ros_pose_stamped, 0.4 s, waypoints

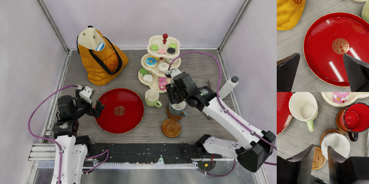R 235 -144 199, 59 28 -75, 45 -90 1, 25. L 217 247 178, 79 -46 -41, -51 -86 -2, 86. Camera -176 13 961, 50 2 -87, 1 -100 -2
right_pose: {position: {x: 0.2351, y: -0.1436, z: 0.1992}, orientation: {x: -0.911, y: -0.216, z: -0.342, w: 0.075}}
right_gripper: {position: 0.0252}
left_pose: {position: {x: 0.2166, y: 0.2473, z: 0.1783}, orientation: {x: 0.808, y: -0.226, z: 0.527, w: 0.138}}
left_gripper: {position: 0.0861}

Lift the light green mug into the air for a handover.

right_pose: {position: {x: 0.2635, y: -0.0707, z: 0.2547}, orientation: {x: -0.876, y: -0.341, z: -0.318, w: 0.123}}
right_gripper: {position: 0.0254}
left_pose: {position: {x: 0.2608, y: 0.1394, z: 0.1642}, orientation: {x: 0.641, y: -0.408, z: 0.576, w: 0.302}}
left_gripper: {position: 0.0863}
